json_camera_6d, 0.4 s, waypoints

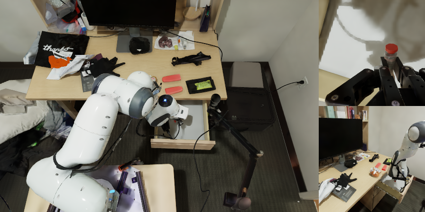R 123 84 1293, 27 32 91, -44 -80 42, 15. Camera 1080, 0 -45 -89
{"arm": {"position": [0.123, 0.084, 1.293], "rotation": [-0.857, 0.511, 0.071, -0.440, -0.796, 0.416], "gripper": 0.015}}

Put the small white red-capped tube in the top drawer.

{"arm": {"position": [0.173, 0.073, 1.342], "rotation": [-0.873, 0.476, 0.102, -0.397, -0.818, 0.416], "gripper": 0.000}}
